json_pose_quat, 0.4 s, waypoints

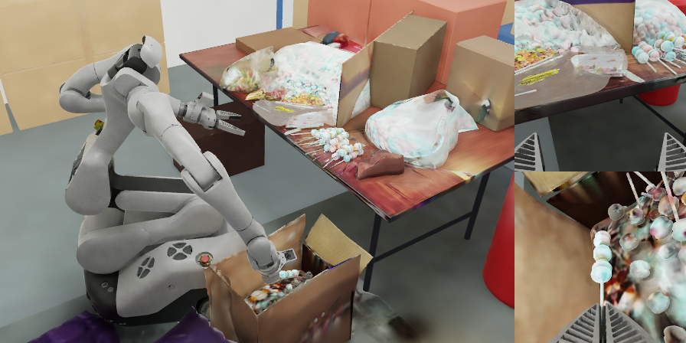R 393 -312 328, 19 54 -82, 24 -84 -49, 3. L 341 267 625, 93 2 -35, 1 -100 -2, 119. Camera 165 -1605 1674, 11 82 -56, 99 -13 0
{"right": {"position": [0.393, -0.312, 0.328], "rotation": [0.270, -0.951, -0.090, -0.124], "gripper": 0.003}, "left": {"position": [0.341, 0.267, 0.625], "rotation": [0.011, -0.823, 0.001, -0.568], "gripper": 0.119}}

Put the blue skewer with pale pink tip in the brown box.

{"right": {"position": [0.388, -0.312, 0.314], "rotation": [0.291, -0.945, -0.071, -0.128], "gripper": 0.002}}
